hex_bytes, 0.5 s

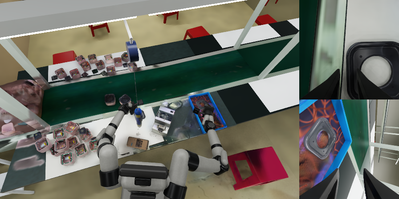R 473 1149 633, 19 41 89, 8 -91 40, 35. L -86 1283 657, 46 87 17, 36 -1 -93, 23. Camera 1304, 1 86 51, 100 -2 0

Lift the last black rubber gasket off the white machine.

80080080080080080099C7DD7F9847800800800B8E
